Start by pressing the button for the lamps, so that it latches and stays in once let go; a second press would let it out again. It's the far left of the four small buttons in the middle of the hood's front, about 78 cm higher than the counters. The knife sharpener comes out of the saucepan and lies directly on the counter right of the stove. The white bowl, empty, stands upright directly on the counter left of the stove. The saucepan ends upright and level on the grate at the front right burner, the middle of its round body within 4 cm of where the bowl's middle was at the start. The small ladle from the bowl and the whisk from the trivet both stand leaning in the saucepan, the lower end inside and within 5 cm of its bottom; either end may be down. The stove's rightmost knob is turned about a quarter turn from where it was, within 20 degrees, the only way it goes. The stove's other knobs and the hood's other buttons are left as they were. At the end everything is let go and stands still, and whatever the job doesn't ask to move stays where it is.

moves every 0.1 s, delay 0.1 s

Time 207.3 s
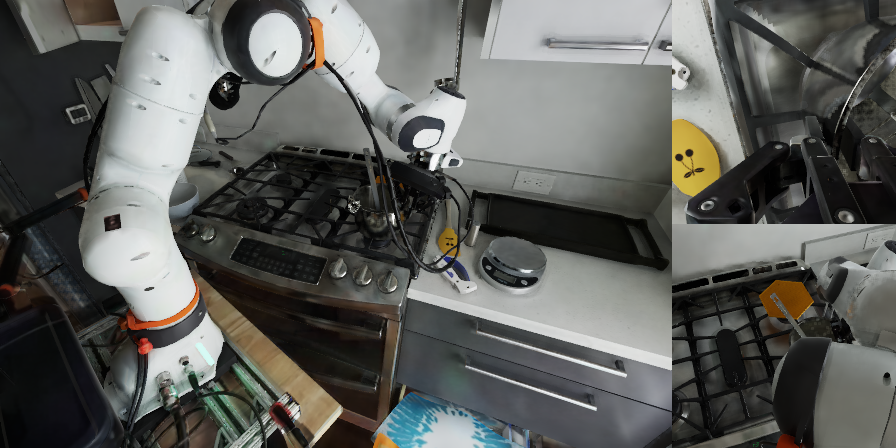C537 R547639444483598511418480553020e468517381

R505486497
R509471495499501499500
R506456485499500498500
R501445475499499497500
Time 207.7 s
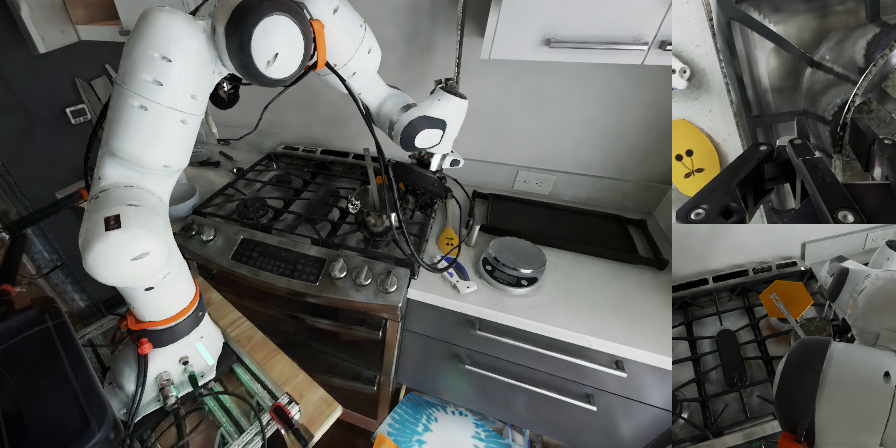C537 R548638444483598510418480553036e468517381

R485454449499497494500
R471466426499495491500
R456484406498494490500
R446497396497493489500
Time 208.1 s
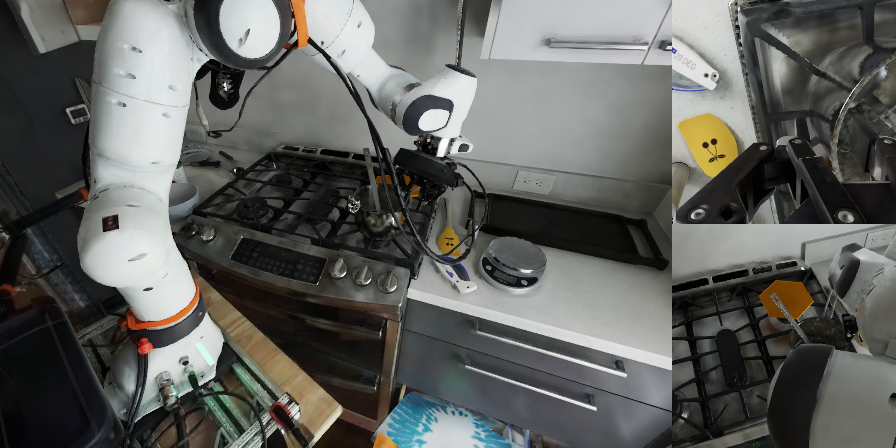C537 R548627434486598511415483550036e462510376

R443517400497492488500
R444533407497492487500
R455552429497492488500
R465565448497493490500
